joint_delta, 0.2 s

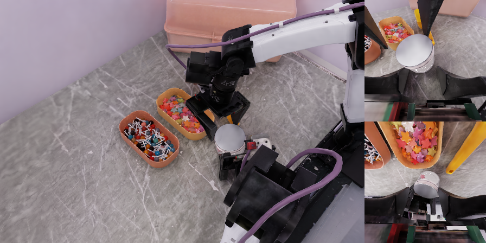R joints 42 111 88 -62 0 48, 250 -41 83, 7 7 -100, -9 -99 -7, 85. L joints -80 117 27 74 -47 -11, 186 -42 19, 84 -50 -19, -52 -86 -2, 85. Camera -4 345 742, 42 -40 -81, -68 -73 0

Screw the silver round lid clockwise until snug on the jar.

R510514477482498494500 L500500500506503499500
